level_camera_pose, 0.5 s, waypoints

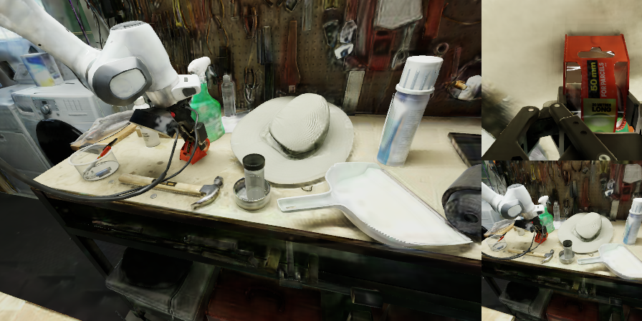R -166 338 598, 17 96 23, -81 1 59, 56. Camera 379, -4 56 82, 100 7 0
R458584399517596523419501559056

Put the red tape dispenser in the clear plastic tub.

R438556393502600505429498571016
